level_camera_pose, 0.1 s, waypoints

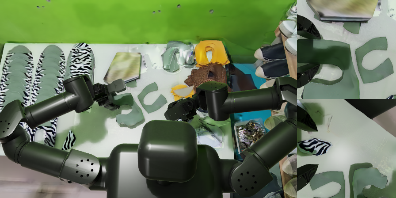R 116 1117 282, -31 95 -8, -47 -8 88, 72. L -166 1159 380, 30 95 13, 28 4 -96, 55. Camera 1207, 0 95 32, 100 0 0
R529779320469595492453492588072 L458790345530595513528504404055

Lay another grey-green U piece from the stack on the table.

R529779321468594492452491587073 L458793344529595512527503404040
